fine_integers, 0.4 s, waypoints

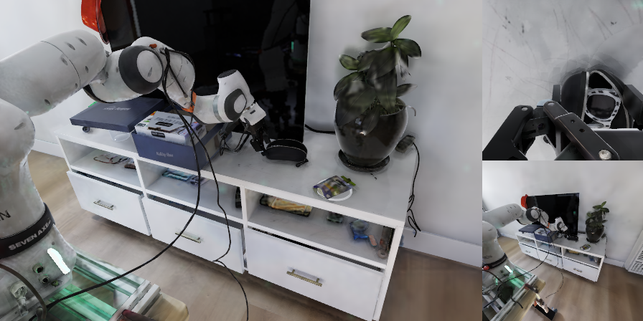R 813 -132 45, 28 -25 -93, 95 24 22, 65. Camera -187 -624 700, 72 44 -54, 48 -87 -7
81265,-13226,4523,17348,21433,-349,6527

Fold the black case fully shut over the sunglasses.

81138,-13258,4557,17361,21486,-310,6517
